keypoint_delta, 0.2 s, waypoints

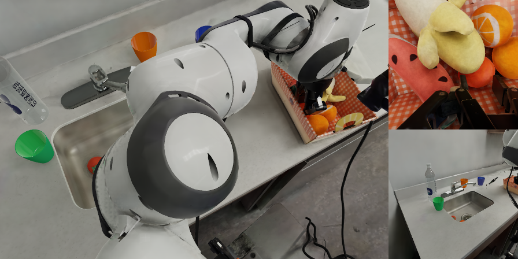R 300 709 421, 9 99 -5, 15 -6 -99, 38. Camera 769, 0 90 44, 100 0 0

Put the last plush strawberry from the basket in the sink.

R503510504507500516493499481
